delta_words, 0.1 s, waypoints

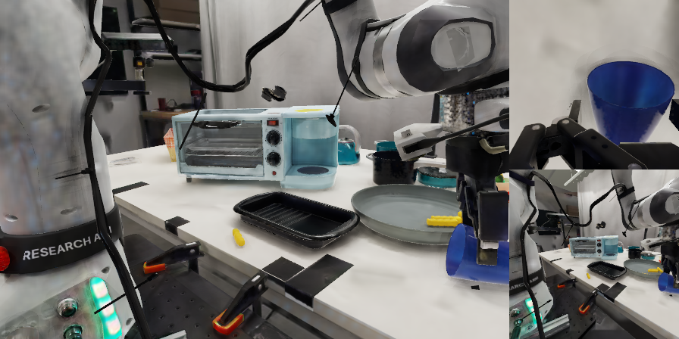R 302 238 407, 9 99 -5, 36 1 93, 85. Camera 286, -1 26 96, 100 4 0

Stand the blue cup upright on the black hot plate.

R right 9 down 16 near 1 tipright 1 open 1
